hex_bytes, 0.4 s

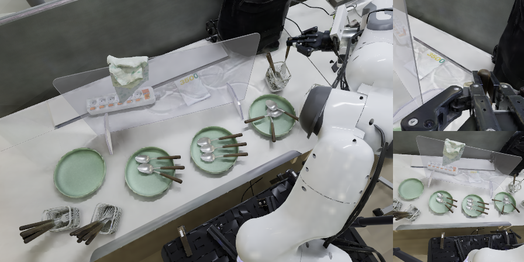R 359 749 681, -84 40 36, 39 0 92, 15. Camera 1039, 0 92 38, 100 0 0

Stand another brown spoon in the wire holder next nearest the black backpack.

62180888F800800800FFF
